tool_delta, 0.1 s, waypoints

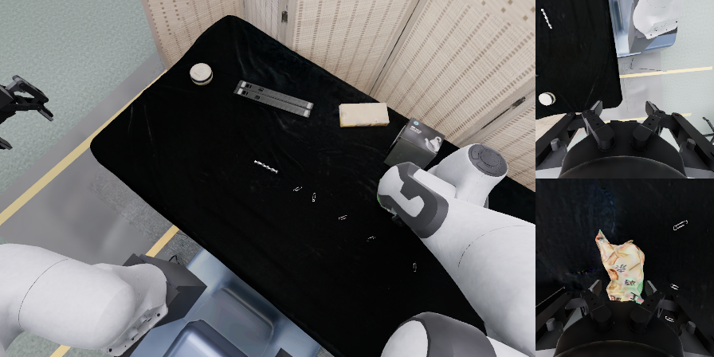R 386 785 212, 0 100 1, -65 0 -76, 85. L -485 507 298, 0 100 -1, -70 0 -71, 85. Camera 821, 0 93 36, 100 0 0

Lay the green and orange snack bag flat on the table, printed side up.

R501502500499500499501 L500500500500499499500
